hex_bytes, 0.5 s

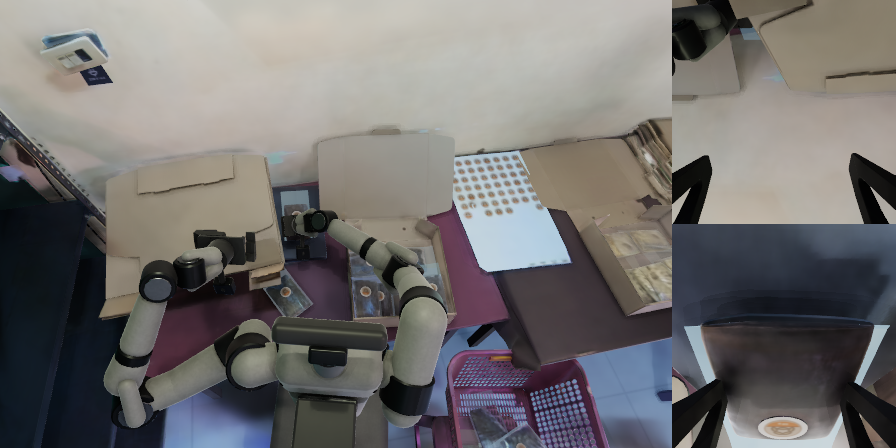R -121 1193 709, -18 87 47, -98 -11 -17, 70. L -237 848 479, 8 61 79, -100 4 7, 89. Camera 1263, 1 86 52, 100 -1 0

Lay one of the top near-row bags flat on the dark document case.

7A689E8967ED7CE7EC42F80080080080080080000D
